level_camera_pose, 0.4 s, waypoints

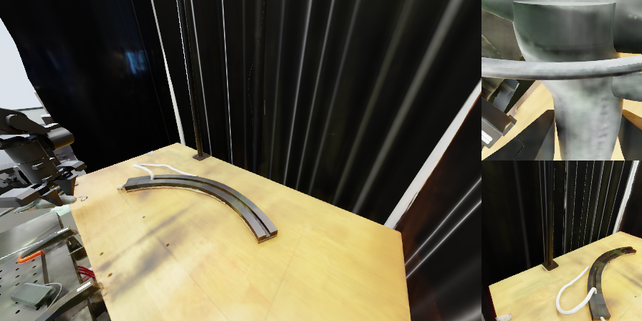R -558 328 360, 0 100 0, -4 0 100, 27. Camera 421, -1 49 87, 100 2 0
R360582340500600500496500600027

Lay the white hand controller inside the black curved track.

R380582344499600500566501575000
